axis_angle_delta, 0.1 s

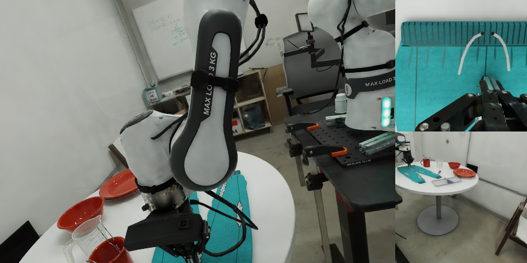R 532 309 29, 1 3 -100, 100 -2 1, 1. Camera 346 679 439, 21 -93 -30, -95 -11 -30

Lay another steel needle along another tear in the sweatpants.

position: 0.0 0.0 0.0; gripper: 1.6
